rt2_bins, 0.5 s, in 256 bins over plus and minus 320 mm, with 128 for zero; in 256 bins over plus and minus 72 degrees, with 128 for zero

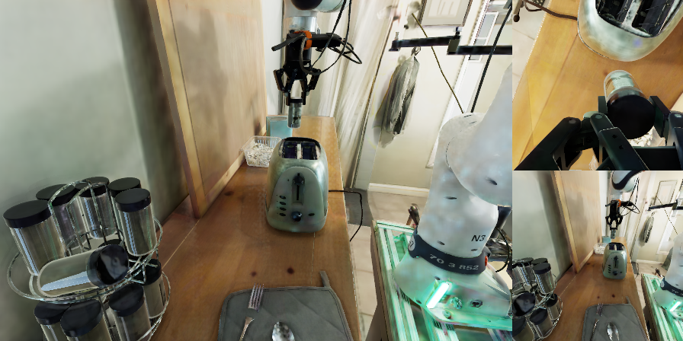R 382 -258 280, 0 2 -100, 86 52 1, 44. Camera 247 516 416, 29 -85 -43, -95 -32 -2

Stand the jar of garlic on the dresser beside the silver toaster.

0 128 112 80 128 128 126 243
